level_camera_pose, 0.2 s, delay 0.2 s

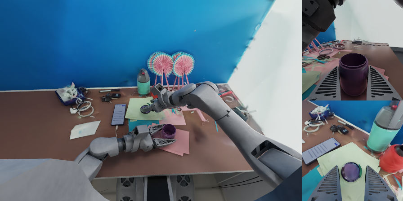R -26 579 487, -53 72 45, 65 1 76, 81. L 92 579 301, 89 29 36, 38 -1 -93, 83. Base. Head 0 47. Camera 627, 0 74 68, 100 0 0
R493645372447572545565501576081 L523645325589529536538499407083 B500500500 E500500

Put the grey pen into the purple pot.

R514635372444569546567505574082 L523645325589529536538499407042
